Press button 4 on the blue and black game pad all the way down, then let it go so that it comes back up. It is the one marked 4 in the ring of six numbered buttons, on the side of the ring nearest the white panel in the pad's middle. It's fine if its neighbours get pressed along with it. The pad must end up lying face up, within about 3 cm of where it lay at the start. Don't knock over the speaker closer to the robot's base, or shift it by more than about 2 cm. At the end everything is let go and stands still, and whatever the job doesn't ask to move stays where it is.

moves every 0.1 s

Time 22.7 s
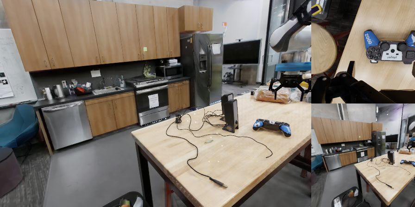C517 R649564422496599489421504562088e630459318

R503492495
R502495497
R501498499
hold
hold
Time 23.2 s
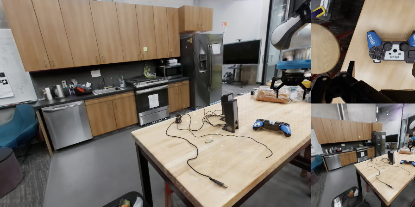C517 R650562421497599489422505563088e630459316

R499502501
R500502501
R500502501
R500502501
R500502501
R500502501
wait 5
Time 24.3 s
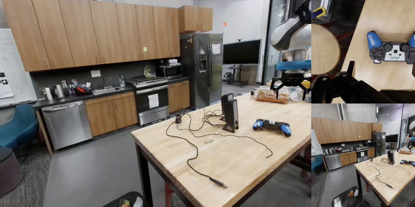C517 R650563421497599488422505563088e629459316

R500499502
R500499502
R500499502
R500499502
hold
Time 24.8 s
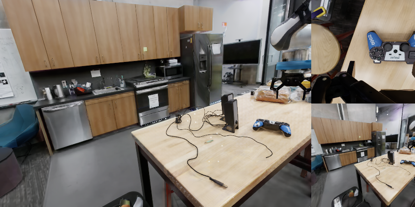C517 R650562421497599488422505563088e629459316

hold
hold
hold
hold
hold
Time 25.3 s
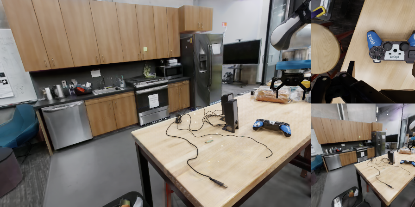C517 R650562421497599489422505563088e629459316

done
